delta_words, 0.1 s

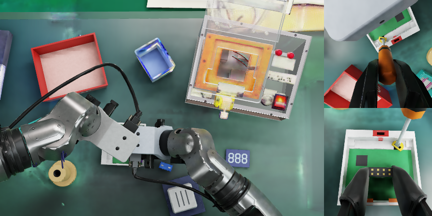R -55 835 52, -74 67 2, 3 0 100, 26. L -101 754 76, 12 99 -2, -55 5 -83, 17. Camera 859, 1 99 15, 100 -1 0

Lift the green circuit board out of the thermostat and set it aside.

R right 0 tipaway 0 close 26 L left 1 near 1 tipnear 2 ccw 21 close 17
